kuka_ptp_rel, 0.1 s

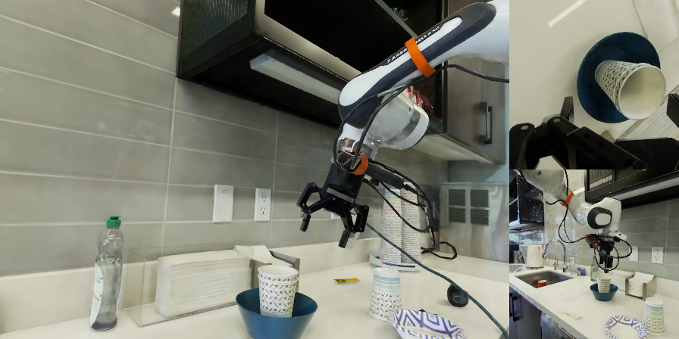R joints 0 5 -6 -113 21 125 18, 614 0 206, 17 28 -95, 53 78 33, 83. Camera 228 533 294, 76 -65 8, -65 -75 6

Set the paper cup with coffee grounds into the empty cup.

PTP_REL {A1 0.00, A2 -0.01, A3 0.02, A4 0.03, A5 0.06, A6 -0.04, A7 0.03}
